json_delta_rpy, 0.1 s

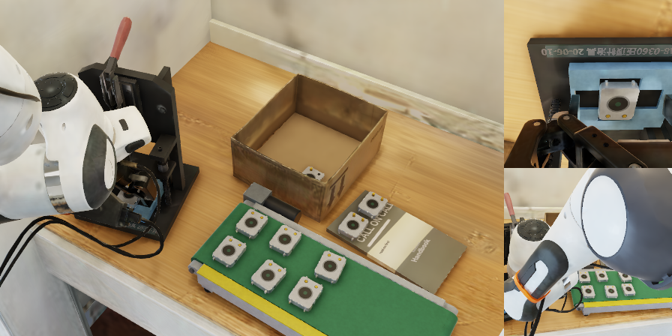R 588 227 53, 29 10 -95, -32 95 0, 81. Camera 149 -369 899, 54 40 -74, 59 -81 0

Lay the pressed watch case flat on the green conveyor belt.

{"arm": {"position": {"x": 0.0, "y": -0.1, "z": 0.5}, "rotation": {"roll": -0.1, "pitch": -0.2, "yaw": 0.0}, "grip": 0.91}}
